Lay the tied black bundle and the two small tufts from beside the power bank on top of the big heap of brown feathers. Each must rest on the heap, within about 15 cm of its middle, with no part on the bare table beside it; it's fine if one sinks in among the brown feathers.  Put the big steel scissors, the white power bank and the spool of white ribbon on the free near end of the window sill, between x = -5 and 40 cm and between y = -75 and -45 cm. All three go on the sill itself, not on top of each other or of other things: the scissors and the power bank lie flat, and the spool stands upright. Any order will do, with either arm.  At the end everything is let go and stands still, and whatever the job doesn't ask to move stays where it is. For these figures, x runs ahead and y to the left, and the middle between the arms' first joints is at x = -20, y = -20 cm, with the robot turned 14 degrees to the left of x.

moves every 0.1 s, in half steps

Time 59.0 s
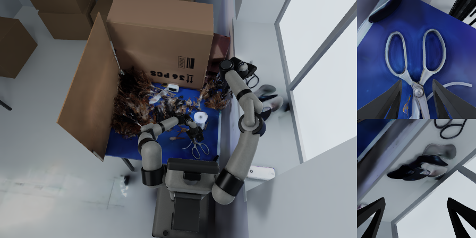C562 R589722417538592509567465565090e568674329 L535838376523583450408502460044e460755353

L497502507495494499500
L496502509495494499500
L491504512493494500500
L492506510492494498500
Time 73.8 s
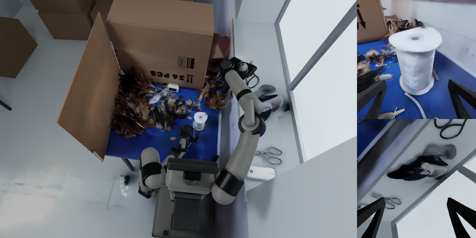C562 R589722417538592509567465565090e568674329 L531830402556521580582501442090e461794294

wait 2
L513510520
L524520539499502498500
L528512549
L526498550
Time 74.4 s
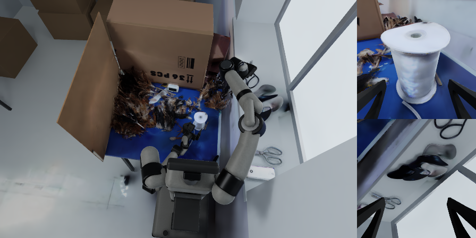C562 R589722417538592509567465565090e568674329 L536833409557522579581500441090e466794300

L528496546
L529496543
L525494541
L524492539
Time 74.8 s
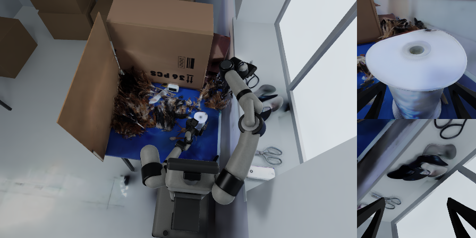C562 R589722417538592509567465565090e568674329 L541833417557522579581500441090e472794308

L515494524502500499460
L505496509502500499460
L498500501501500502460
L498500501501500502460
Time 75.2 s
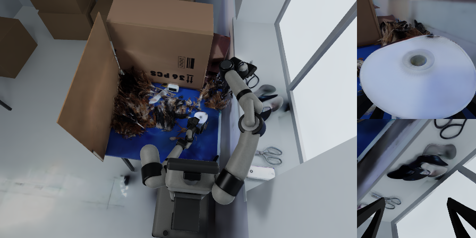C562 R589722417538592509567465565090e568674329 L543833419557521579581499441078e474793310

L498500501500500500460
L498494501
L498486501
L500466500
L501446502
